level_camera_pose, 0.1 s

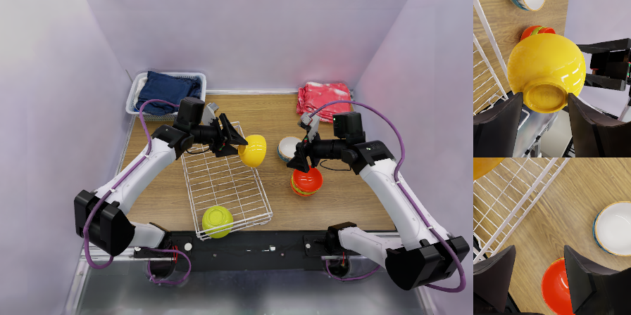R 190 638 361, -73 58 36, 55 19 81, 56. L 11 605 387, 81 51 30, 50 -86 9, 52. Camera 855, 0 87 49, 100 0 0
R548659340427558536555519581056 L503651347581551530550414509052

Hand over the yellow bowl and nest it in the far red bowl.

R544652343411533533538513591056 L507648355594523524523403502040
